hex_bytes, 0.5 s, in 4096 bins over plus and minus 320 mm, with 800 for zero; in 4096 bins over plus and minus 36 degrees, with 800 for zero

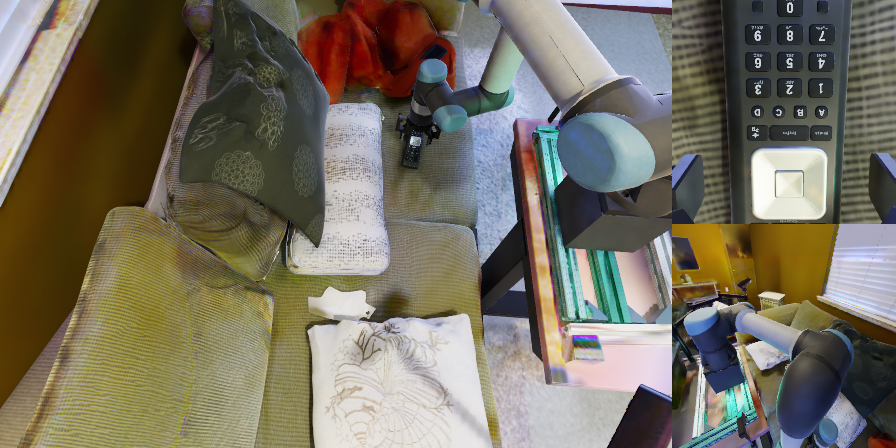R 252 1124 870, 0 100 -1, 97 0 -25, 74. Camera 1154, 0 89 45, 100 0 0

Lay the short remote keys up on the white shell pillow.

802800818800809802992
